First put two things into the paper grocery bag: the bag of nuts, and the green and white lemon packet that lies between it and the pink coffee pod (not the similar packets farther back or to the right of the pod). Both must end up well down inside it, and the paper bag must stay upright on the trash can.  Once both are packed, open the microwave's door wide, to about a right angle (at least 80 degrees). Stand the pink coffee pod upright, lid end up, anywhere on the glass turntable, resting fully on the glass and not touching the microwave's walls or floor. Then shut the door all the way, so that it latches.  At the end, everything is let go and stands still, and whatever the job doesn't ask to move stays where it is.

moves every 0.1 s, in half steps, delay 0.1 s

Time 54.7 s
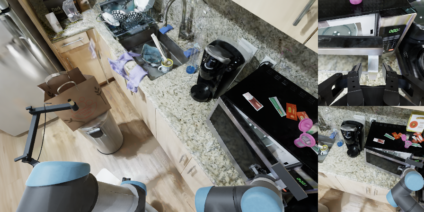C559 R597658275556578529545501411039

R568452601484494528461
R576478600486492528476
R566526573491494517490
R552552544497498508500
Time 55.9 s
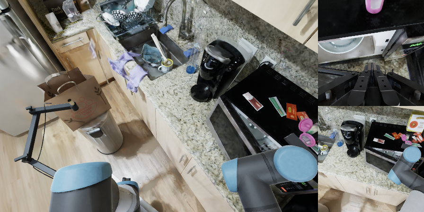C559 R602663288541588523548500412001

R389498461
R378500463
R366500474
R363500481
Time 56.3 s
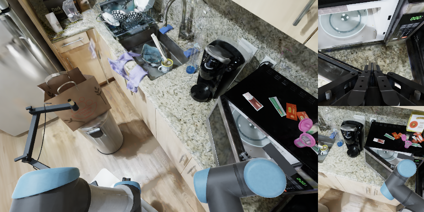C559 R580663282541588523548500412001

R359498495
R360500505
R359500521
R362500530
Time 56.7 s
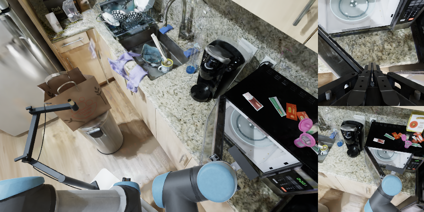C559 R554663282541588523548500412001

R368500543
R375502548
R391502554
R403502554
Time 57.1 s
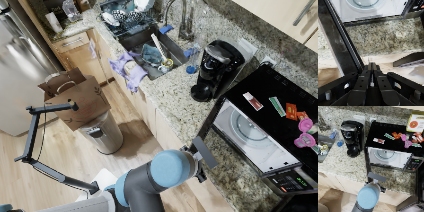C559 R531663290541588523548500412001

R421500553
R432500550
R451498543
R460498534
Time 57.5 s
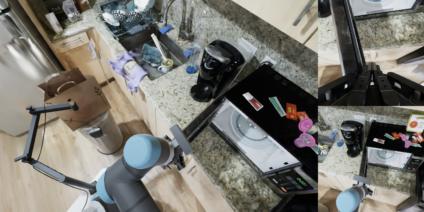C559 R518664299541589522548500412001

R481496519
R492496511
R503496505
R503496505
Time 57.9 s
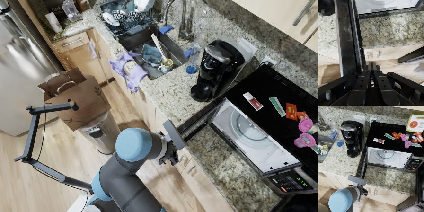C559 R515664301541589522548500412001

R504496503
R501496504
R502498502
hold
hold
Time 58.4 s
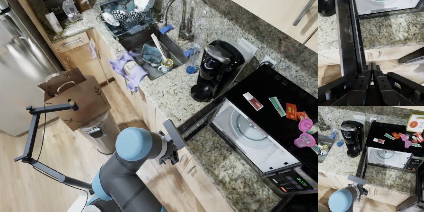C559 R515663301541588523548500412001

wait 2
R521490483
R541480468
R586466452503498494540
R615460449508496487540
R644456457513496478540
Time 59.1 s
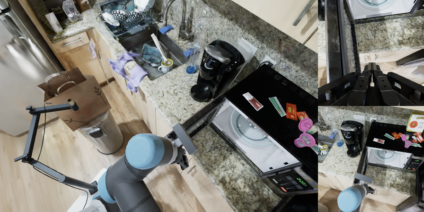C559 R529658294544586525549500413014

R652456470517494470540
R659462481519494468540
R659466481519494468534
R659476490519496470522
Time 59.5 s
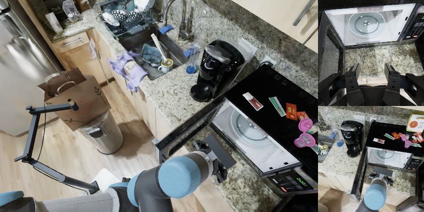C559 R558650290559572537552501415059

R658482496517496470511
R657494507516496472500
R656500511516498474500
R651508519516500476500
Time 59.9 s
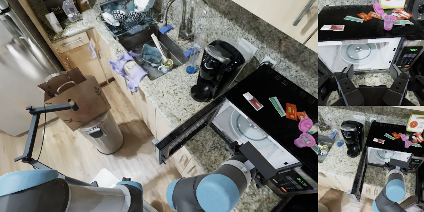C559 R587647291570556545555499416070

R649510520515500478500
R629510519515500482500
R611508517513500484500
R577506512508500489500
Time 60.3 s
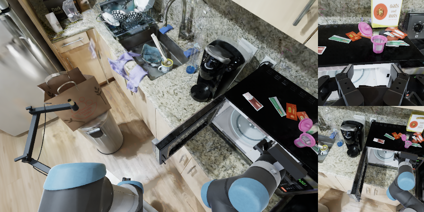C559 R612648294576542550554500416070

R557506509505500491500
R528502504
R512502502
hold
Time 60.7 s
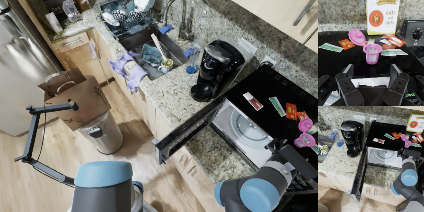C559 R619649295578537550554500416070

hold
R522512515
R542524529
R561530540
R562526542
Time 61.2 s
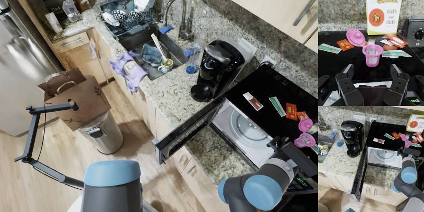C559 R625652299578537551554500416070

R555518537
R544512529
R522506513500500500460
R509502507500500500460
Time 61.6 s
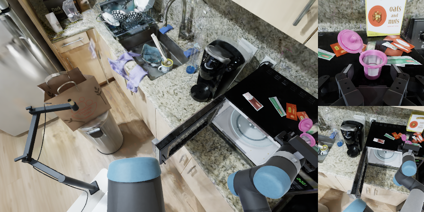C559 R634654305578537551554500416069

R500500502500500500460
R500500502500500500460
R500502500500500502460
R500502500500500502462
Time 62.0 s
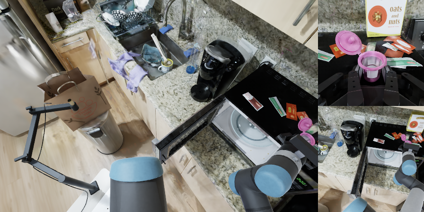C559 R634654305578537551554500416038

R500502500500500500462
R500502500500500500462
hold
hold
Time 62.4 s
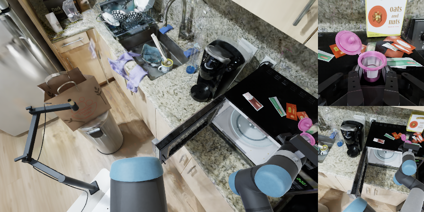C559 R634654305578537551554500416038

hold
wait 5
R485482492
R470462483
R428464467
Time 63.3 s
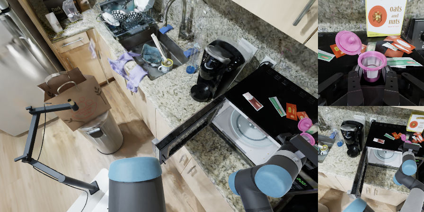C559 R631652304578538551555500416038

R398482454
R371496446
R369496444
R368510452
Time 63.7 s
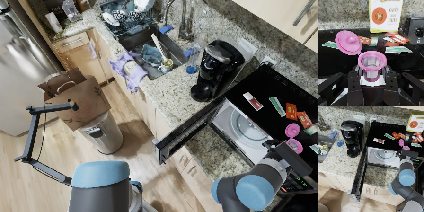C559 R610651295577538551555501416038

R369522460
R390560491500496498490
R410586517501492496490
R439610543501490496490
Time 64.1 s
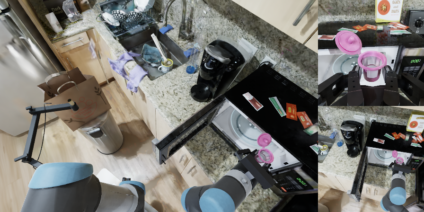C559 R589661292576538552556501417038

R450614553501490496490
R466618564500492498490
R474620567500492498490
R505606576500494498490
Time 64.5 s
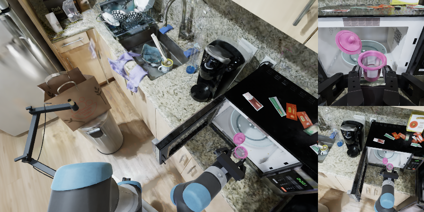C559 R582683303574537557561500421038

R530594579501494496490
R554566573
R555550563
R548526544
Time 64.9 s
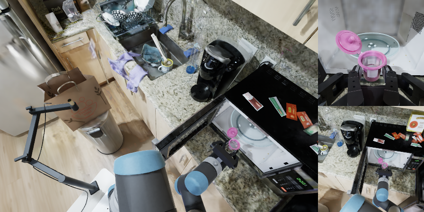C559 R589698316572537559563500422038

R535518534
R518504515
R507498507
R502494500
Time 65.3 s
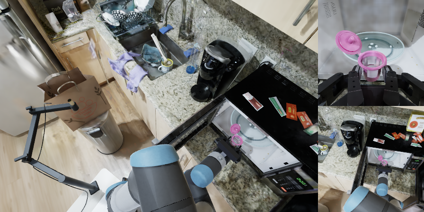C559 R593701320572537559563500422038

R502492500
R502492500
R502494500
hold
hold
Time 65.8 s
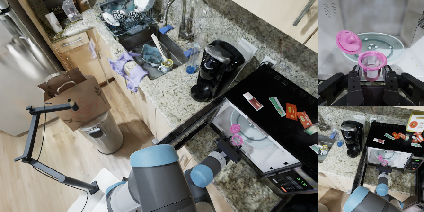C559 R593701320573536559563500422038

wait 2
R518502515
R536506528
R562512548
R575518556
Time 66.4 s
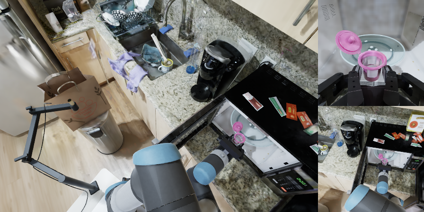C559 R599701325573535559563499422038

R581520565
R582522563
R572528557
R563534552
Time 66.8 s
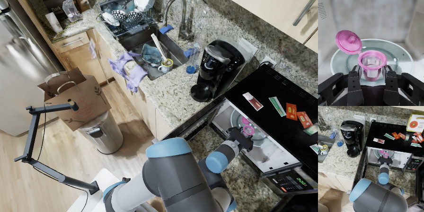C559 R614703336573535559563499422038

R546538541
R537536534
R520534517
R509530509
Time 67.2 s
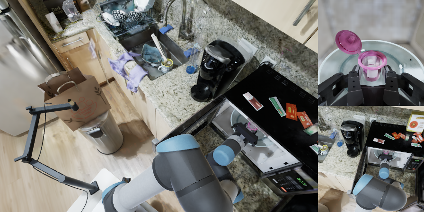C559 R622708342573535559563499422038

R500522502499500504526
R500514502500500502526
R498508500500500502526
R498506500500500502520
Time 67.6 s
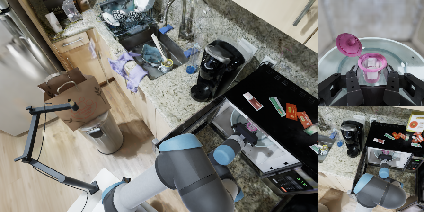C559 R622710342573535559563500422055

R500506500500500502509
R500506500
R500504500
hold
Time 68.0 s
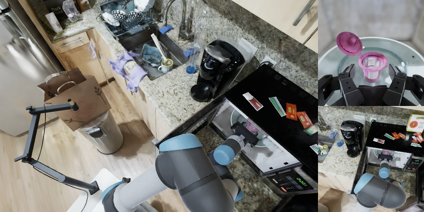C559 R622710343573536559563500422064

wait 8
R480494485
R462488470
R439474450
R430466441
R414456428
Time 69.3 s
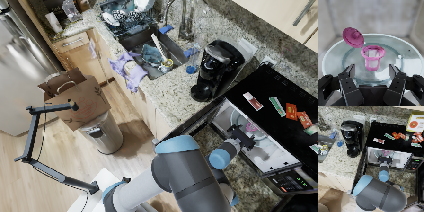C559 R612709335572537559563501422064

R405454421
R397448416
R395444415498500500500
R397428422495502505460
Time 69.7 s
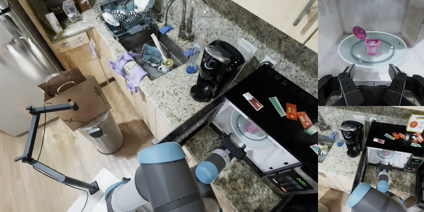C559 R594702320572538559563501422064

R398418428490504511460
R410410442488506514460
R420412452485506516460
R431414461485506516466
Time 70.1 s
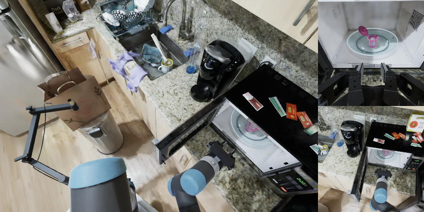C559 R576687309569549553561501420022

R433416464485506518478
R430418467485506518491
R424418468485506520500
R415420471485506520500
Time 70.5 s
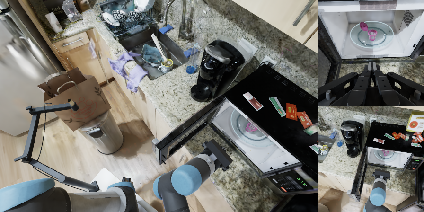C559 R563674302563563545557501418001

R407420472485508522500
R395422474484508524499
R384424476482508526499
R376426479482508526499
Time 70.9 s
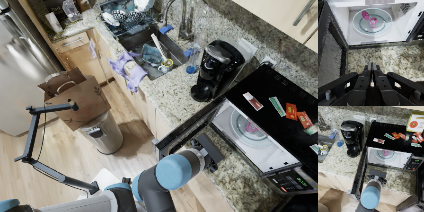C559 R544661297553577535553501415001

R371430481482508526499
R373444509487508522499
R375456538489506519499
R392480575495504509499
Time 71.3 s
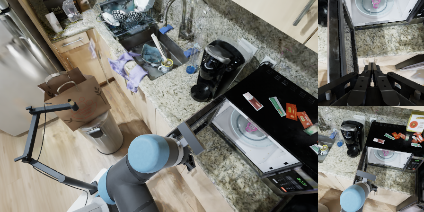C559 R521651298542588524549500413001

R405494591
R426504590
R438500578
R457498556
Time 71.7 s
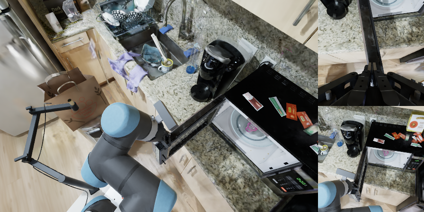C559 R506652313540589522548500412001

R469498544
R487494522
R497492510
R502492502
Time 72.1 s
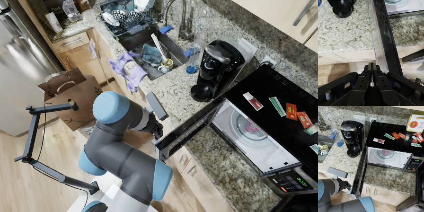C559 R502652319540589522548500412001

R500492502
R500492502
R502492502
R502494500
R500496500
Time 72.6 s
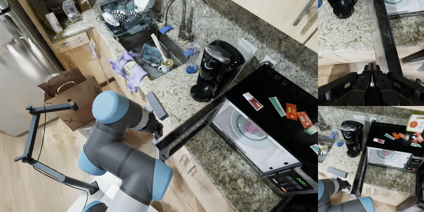C559 R502652319541589522548500412001

hold
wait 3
R502526498
R503552496
R507568493
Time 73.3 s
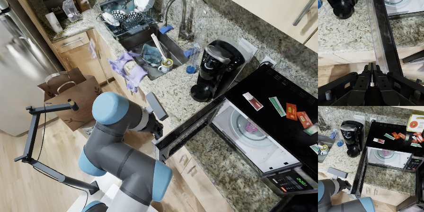C559 R502656319541588523548500412001

R510566489
R515542480
R518520474
R526504463
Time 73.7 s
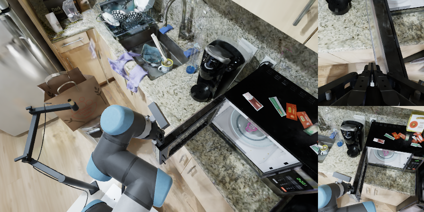C559 R504663316541588523548500412001

R531506454
R548506436
R562506426
R582506415
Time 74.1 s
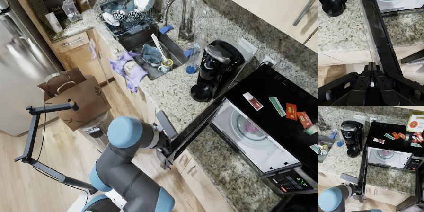C559 R513663306542588523548501412001

R592506413
R606506417
R613508422
R623508434
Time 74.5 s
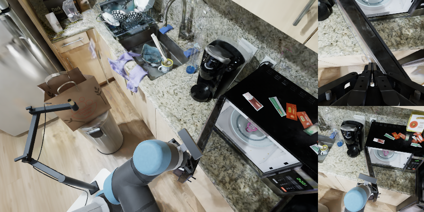C559 R532663291542588523548500412001

R628508442
R634506459
R636504468
R638504482
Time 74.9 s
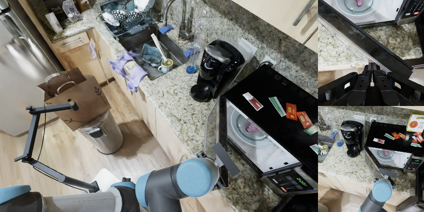C559 R556664282541588523548500412001

R639504491
R629504503
R622502510
R606502518
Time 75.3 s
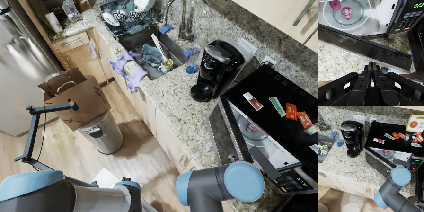C559 R580664282541588523548500412001

R596502523
R579504524
R573504525
R563502524
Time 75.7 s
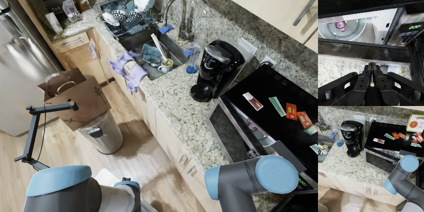C559 R596664286541588523548500412001

R555502523
R544502519
R538504516
R523504510
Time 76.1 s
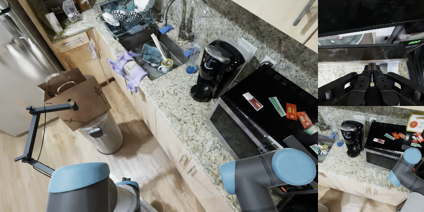C559 R605664289541588523548500412001

R509504505
hold
hold
hold
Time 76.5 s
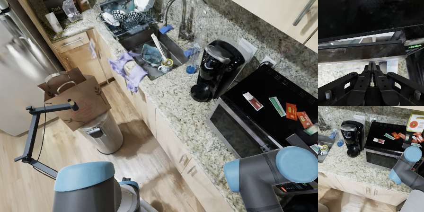C559 R607664290541588523548500412001

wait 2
R504500503
R505500505
R507500505
R505500505
R505500505
R505500505
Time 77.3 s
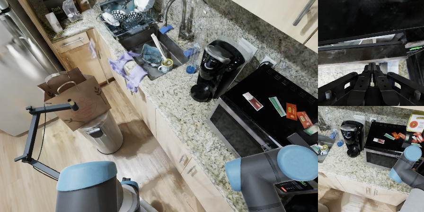C559 R608664291541588523548500412001

R507500505
R507500507
R507500507
R507500507
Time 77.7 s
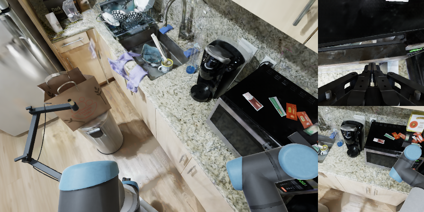C559 R609664292541588522548500412001

R507500507
R507500507
R507500507
R507500507
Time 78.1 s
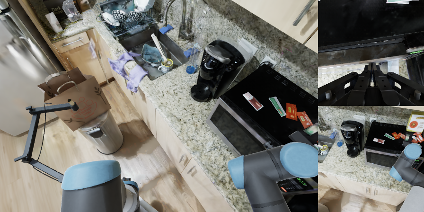C559 R610664292541588523548500412001

R505500507
hold
hold
hold
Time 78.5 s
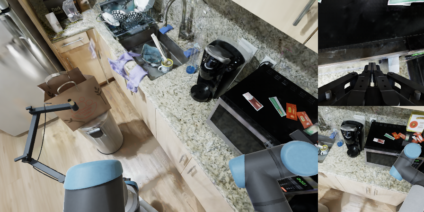C559 R611664293541588523548500412001

hold
R486492488
R471484475
R451470460500500500540
R440464453500500500540
R440462453500500500540
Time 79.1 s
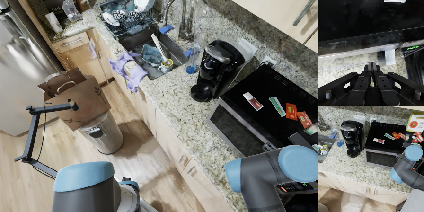C559 R604660288541588523548500412014

R446468457500500500540
R460478468500500502540
R467484475500500502540
R484494487500500502537
